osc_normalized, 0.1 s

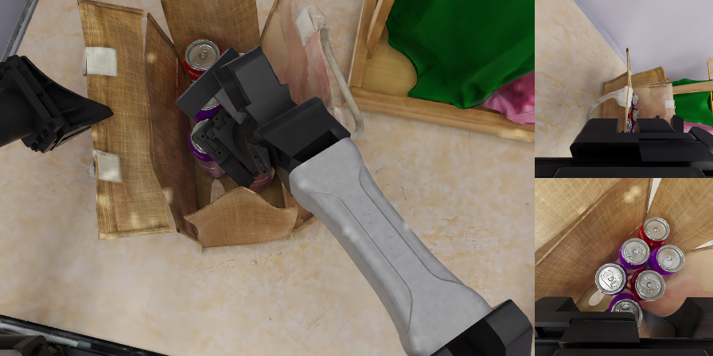R 364 66 108, 27 41 -87, 87 -49 4, 63. L 341 259 207, 74 -39 -54, 24 -60 76, 2. Camera 147 -3 762, 27 6 -96, 22 -98 0

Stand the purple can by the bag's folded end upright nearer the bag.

[-0.003, 0.001, 0.012, 0.000, 0.000, 0.000, 0.37, 0.000, 0.000, 0.000, 0.000, 0.000, 0.000, 1.00]
